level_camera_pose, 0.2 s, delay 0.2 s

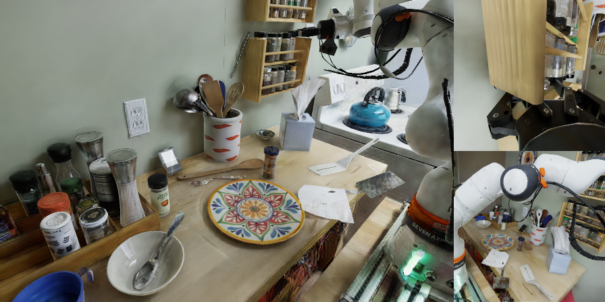R 275 30 1159, -99 16 0, -1 -1 -100, 61. Camera 467, 2 46 89, 100 -3 0
R569507540401516500499499400061

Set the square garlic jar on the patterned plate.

R569507540401516502498499400062
